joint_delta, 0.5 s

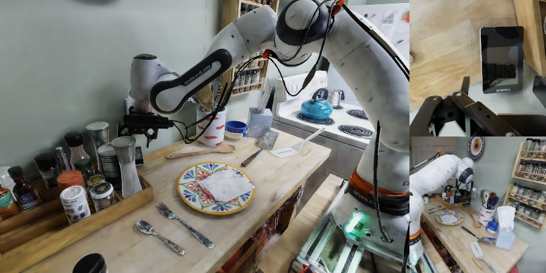R joints -1 49 36 -85 -41 137 70, 688 345 76, 22 9 -97, 36 92 16, 77. Camera 27 631 472, 63 -63 -45, -69 -72 4

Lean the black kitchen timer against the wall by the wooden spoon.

R512555496549499502477499
